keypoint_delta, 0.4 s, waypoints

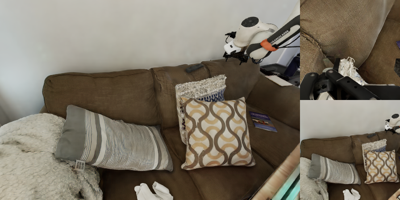R 614 298 957, 34 76 54, 82 4 -57, 87. Camera 947, 3 57 82, 100 -5 0

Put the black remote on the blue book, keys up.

R360517558496480519467532485
